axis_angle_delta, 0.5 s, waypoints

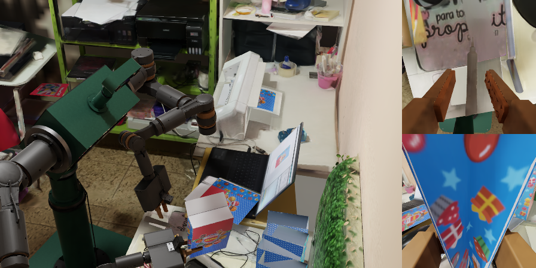R 641 -168 140, 73 68 1, 67 -72 -18, 23. L 447 -27 73, 29 0 -96, 0 -100 0, 26. Base. Camera 1088 -1112 1283, -34 74 -58, 91 42 0

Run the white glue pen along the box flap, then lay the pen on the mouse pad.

right gripper: 0.0
left position: -0.4 -0.1 -0.4; rotation: -0.27 -0.63 0.72 0.6; gripper: 2.7
base: 0.0 0.0 0.0
